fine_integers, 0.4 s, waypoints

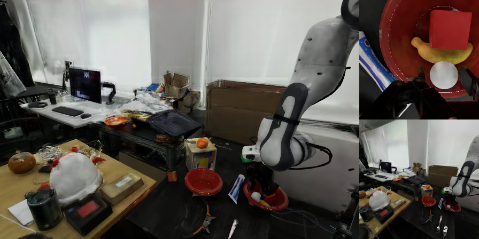R 463 -56 64, 1 0 -100, -96 27 -1, 50. Camera 252 576 620, 70 -61 -37, -66 -75 1
46338,-5644,6408,-18917,25040,-109,5014

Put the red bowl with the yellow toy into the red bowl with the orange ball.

50140,-11879,11817,-16432,27763,3965,3955
